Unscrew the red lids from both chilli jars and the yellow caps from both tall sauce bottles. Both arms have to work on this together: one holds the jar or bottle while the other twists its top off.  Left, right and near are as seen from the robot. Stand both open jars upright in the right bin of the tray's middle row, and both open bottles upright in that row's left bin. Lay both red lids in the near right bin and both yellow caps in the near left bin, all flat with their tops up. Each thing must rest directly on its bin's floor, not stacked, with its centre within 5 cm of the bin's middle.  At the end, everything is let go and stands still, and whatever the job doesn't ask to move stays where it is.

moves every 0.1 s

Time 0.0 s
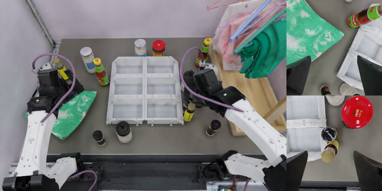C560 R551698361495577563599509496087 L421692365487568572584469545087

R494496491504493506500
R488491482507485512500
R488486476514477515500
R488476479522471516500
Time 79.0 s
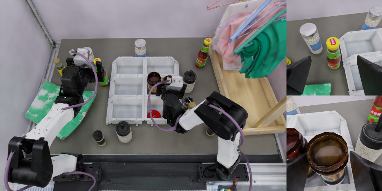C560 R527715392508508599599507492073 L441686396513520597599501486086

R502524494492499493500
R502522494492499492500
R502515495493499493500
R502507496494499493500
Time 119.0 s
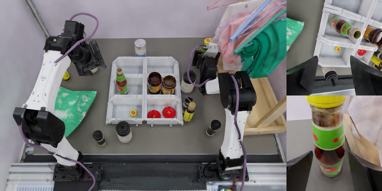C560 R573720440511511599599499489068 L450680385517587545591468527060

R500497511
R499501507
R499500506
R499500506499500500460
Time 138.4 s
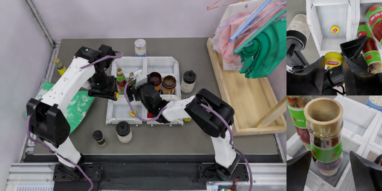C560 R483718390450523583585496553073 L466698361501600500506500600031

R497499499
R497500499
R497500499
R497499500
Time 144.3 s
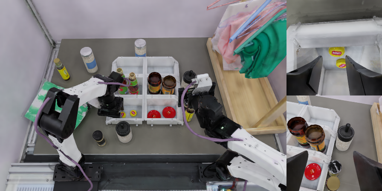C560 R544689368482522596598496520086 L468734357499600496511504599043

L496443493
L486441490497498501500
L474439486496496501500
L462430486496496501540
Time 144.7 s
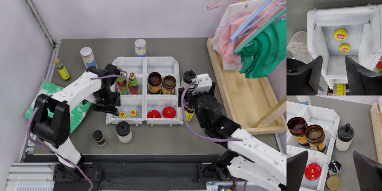C560 R544689368482522596598496520086 L464719355499600495509505599048

L454423490497495500540
L460427498499490500533
L467435501500485500506
L479452503501485500500
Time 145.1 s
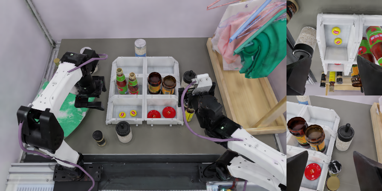C560 R544689368482522596598496520086 L452699358501600497498503600086

L487463507503487500500
L493476504503491500500
L496483503502493500500
L497489501501495500500
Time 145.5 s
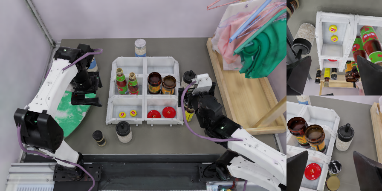C560 R544689368482522596598496520086 L451694359501600498492502600086

L498489502502496500500
L499489503502497499500
L499489503502497499500
L499490502502497499500
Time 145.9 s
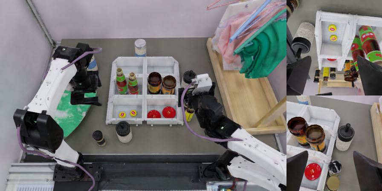C560 R543689368481522596598496520086 L450693359501600499490501599086

L500494501
L500497499
hold
hold
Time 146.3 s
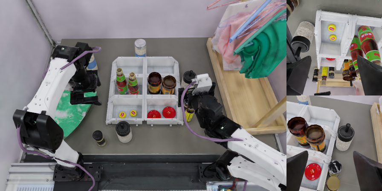C560 R543689368481522596598496520086 L450692359501600499488501599086

hold
hold
hold
hold
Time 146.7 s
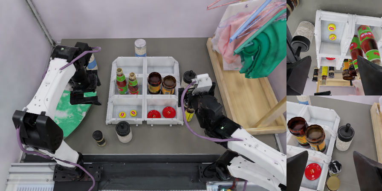C560 R543689368481522596598496520086 L450692359501600499488501599086

hold
hold
hold
hold
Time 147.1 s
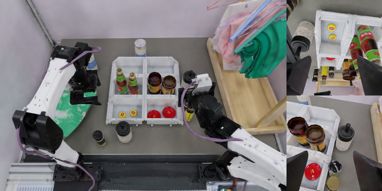C560 R543689368481522596598496520086 L450692359501600499488501599086

hold
hold
hold
hold
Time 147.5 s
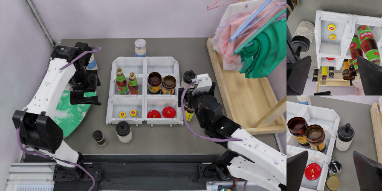C560 R543689368481522596598496520086 L450692359501600499488501599086

hold
hold
hold
hold
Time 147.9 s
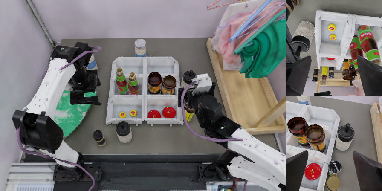C560 R543689368481522596598496520086 L450692359501600499488501599086

done
